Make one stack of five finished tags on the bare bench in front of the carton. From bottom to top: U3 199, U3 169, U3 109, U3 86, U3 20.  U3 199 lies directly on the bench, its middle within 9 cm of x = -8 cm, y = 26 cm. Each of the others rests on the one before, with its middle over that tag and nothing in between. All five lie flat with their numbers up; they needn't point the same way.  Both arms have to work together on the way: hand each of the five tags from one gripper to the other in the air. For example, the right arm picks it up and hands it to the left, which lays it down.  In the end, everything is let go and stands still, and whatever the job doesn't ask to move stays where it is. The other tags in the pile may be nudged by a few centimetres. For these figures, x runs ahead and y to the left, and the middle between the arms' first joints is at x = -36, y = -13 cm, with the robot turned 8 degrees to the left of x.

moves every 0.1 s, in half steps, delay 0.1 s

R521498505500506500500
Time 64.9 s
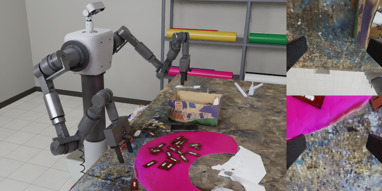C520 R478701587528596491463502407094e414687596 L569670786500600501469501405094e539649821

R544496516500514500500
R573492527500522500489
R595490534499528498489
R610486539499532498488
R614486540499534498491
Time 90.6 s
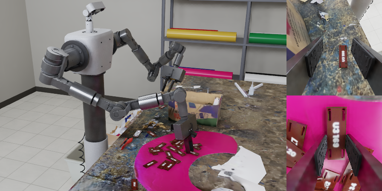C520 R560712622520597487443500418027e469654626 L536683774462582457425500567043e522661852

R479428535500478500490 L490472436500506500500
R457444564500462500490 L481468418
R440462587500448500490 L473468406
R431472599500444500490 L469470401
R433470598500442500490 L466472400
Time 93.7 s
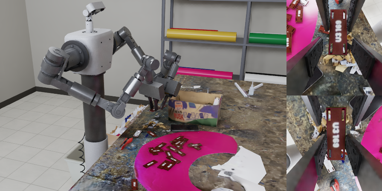C520 R514681691516597519574501433027e463661642 L520682697461582457427501568036e528660790

L500500500500500500491
L502500499500500500492
L500500500500500500492
L500498500500500500492
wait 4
R500498500500500500518
R500500500500500500518
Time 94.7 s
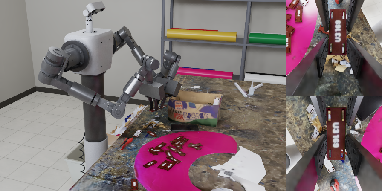C520 R514681691516597519574501433032e463661642 L520682697461582457427501568027e528660790

R492490490500500500507
R482480479
R477480449 L511500513
R475486420500502500500e502506434 L523500528
R486504395e493514409 L528498560
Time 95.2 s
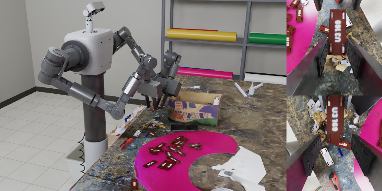C520 R510678684516597519574501433044e463661637 L521682698461582457427501568027e528661792

R495520379498504501500 L528494583
R495528374 L516490605
R493526375500504500500 L502486618
R495526374 L502488623
R495528374500504500500 L506492623502502499490
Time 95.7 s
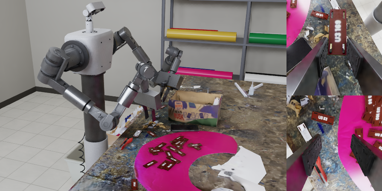C520 R508683653516597518573501431044e457666613 L525678723461581457427502568027e530662811

R493526375500506500500 L518496621
R493526375 L526500620
R495526374498504501500 L534506619
R495526374 L538512618
R493526375500504500500 L533524616501496502490
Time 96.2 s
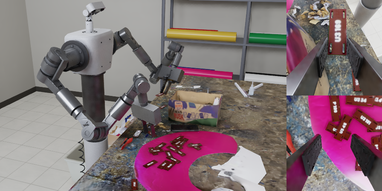C520 R507689621517597517571500430044e445669591 L532678755461582457428502569027e528661837

R493526375500506500500 L527534616
R494536389 L516542605501494502490
R494546407 L508548593503492501490
R494550449 L503540569503494501490
R498550482 L500530549
